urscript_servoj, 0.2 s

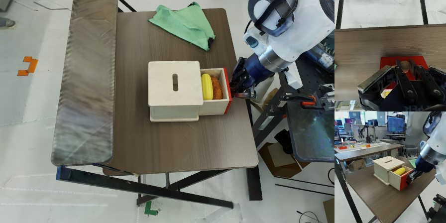R joints -2 34 8 -125 -136 176 134, 499 120 53, 39 5 -92, -10 99 1, 24. Camera 661 558 755, 3 -45 -89, -100 -8 0
servoj([-0.0332, 0.5891, 0.1435, -2.1835, -2.3730, 3.0633, 2.3389])
rq_move(184)

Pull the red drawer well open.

servoj([-0.0640, 0.5519, 0.1814, -2.2577, -2.4138, 3.0118, 2.3835])
rq_move(255)
